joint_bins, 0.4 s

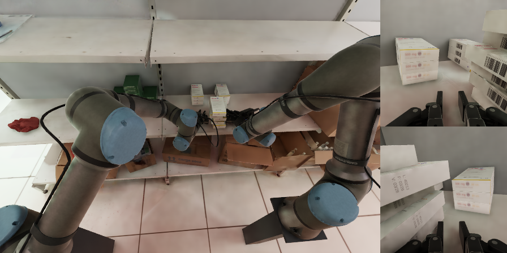R joints -61 -120 -128 -125 -90 186, 588 -300 21, 86 46 -19, 45 -89 -11, 25. L joints -133 -142 -79 -153 -105 170, 588 -156 17, 86 -46 -21, -45 -89 10, 25. Camera -111 -4 748, 63 -8 -77, -7 -100 4

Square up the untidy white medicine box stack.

135 128 129 127 134 129 74 127 127 131 127 127 128 74
